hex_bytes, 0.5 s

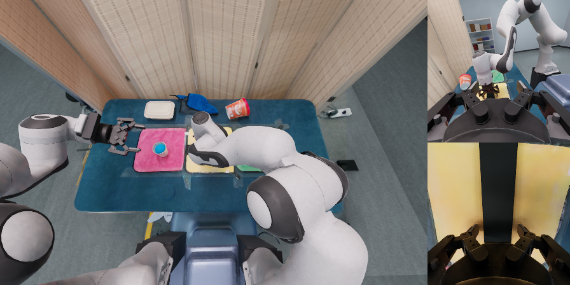R -58 856 344, 0 100 0, 6 0 -100, 85. L -290 549 264, 96 26 -4, -7 10 -99, 85. Camera 875, -1 91 41, 100 1 0

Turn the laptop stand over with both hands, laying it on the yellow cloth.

80180C5418008008000008008008008037FB80400A
